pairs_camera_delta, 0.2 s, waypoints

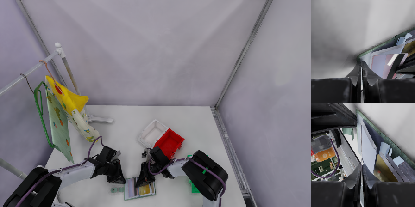R -97 428 771, -86 47 21, 47 54 70, 2. L -175 424 799, 50 53 69, 85 -45 -27, 0. Camera 893, 3 -68 -73

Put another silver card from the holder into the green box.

R: position x=+8 y=-3 z=-1 rotation rx=+0.6 ry=+0.2 rz=+0.0 grip=-2 | L: position x=-1 y=+3 z=+0 rotation rx=-0.4 ry=+0.0 rz=+0.5
